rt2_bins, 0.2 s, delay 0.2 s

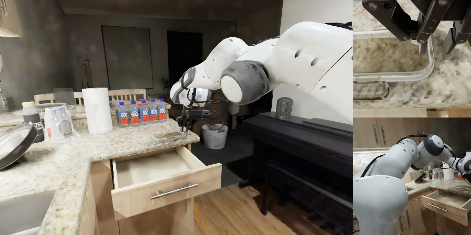R 858 -45 36, 39 5 -92, -7 -99 -8, 32. Camera 9 418 356, 87 -42 -25, -44 -90 -3

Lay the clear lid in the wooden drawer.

0 128 128 128 128 128 128 163
